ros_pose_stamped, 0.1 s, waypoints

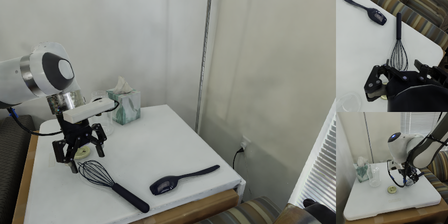R 607 79 52, -3 -39 -92, -100 1 3, 88. Camera 310 -354 477, 77 46 -44, 54 -84 6
pose: {position: {x: 0.6073, y: 0.0787, z: 0.0517}, orientation: {x: 0.691, y: -0.695, z: 0.128, w: 0.153}}
gripper: {position: 0.0880}

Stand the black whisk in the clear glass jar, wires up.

pose: {position: {x: 0.6122, y: 0.0747, z: 0.0337}, orientation: {x: 0.684, y: -0.699, z: 0.144, w: 0.149}}
